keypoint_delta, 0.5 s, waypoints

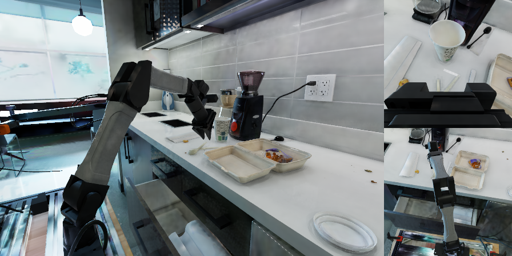R 59 232 812, 43 77 48, 80 -8 -59, 29. Camera 287, 0 23 97, 100 1 0

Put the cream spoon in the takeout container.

R495510520494493509488500514
